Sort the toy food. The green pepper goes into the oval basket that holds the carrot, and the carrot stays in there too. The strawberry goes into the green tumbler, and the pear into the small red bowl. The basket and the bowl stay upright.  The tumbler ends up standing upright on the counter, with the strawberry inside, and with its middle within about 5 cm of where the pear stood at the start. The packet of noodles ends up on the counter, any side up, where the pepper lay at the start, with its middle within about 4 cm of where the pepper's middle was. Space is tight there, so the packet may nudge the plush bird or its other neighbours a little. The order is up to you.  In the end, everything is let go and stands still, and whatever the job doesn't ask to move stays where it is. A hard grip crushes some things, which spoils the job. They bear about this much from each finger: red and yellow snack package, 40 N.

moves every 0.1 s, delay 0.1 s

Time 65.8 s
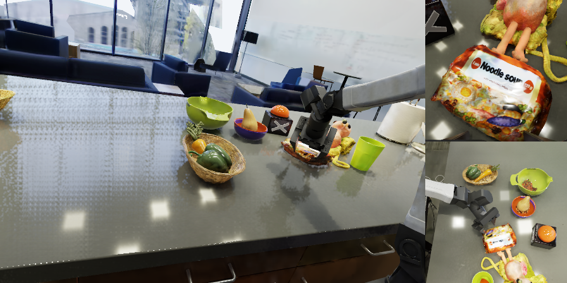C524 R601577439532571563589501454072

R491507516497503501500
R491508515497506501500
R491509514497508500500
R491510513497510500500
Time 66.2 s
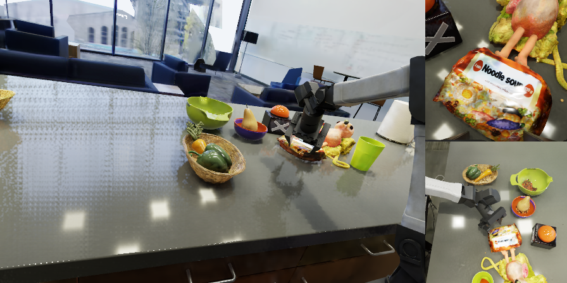C524 R598576446533571562587502452072

R492511512497512500500
R493512510496514500500
R495513509496517499500
R496513509496518499500
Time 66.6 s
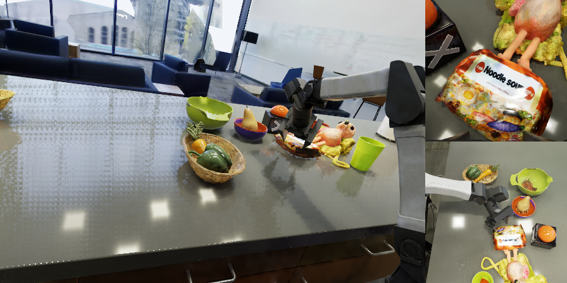C524 R594575453539570559582503442072

R499514505495517499500
R501515500495515499500
R504515494494510499500
R505515490494506498500
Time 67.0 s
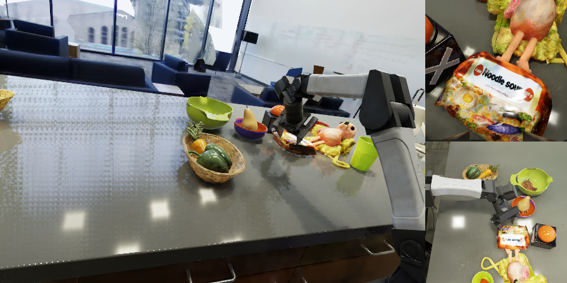C524 R592575458547570554572504431072

R504515490494503498500
R503515491495502498500
R502513494496501499500
R501511495497501499500
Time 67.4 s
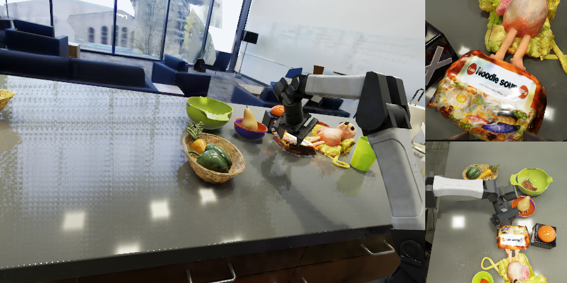C524 R593576457549571550570503428072

R501510496497500499500
R501509496497500499500
R500507497
R500505498
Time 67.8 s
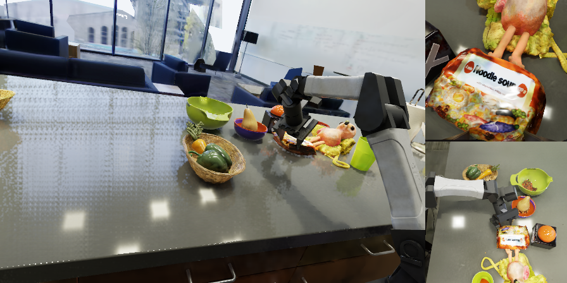C524 R593578456550572549569501428072

R500503499
hold
hold
hold
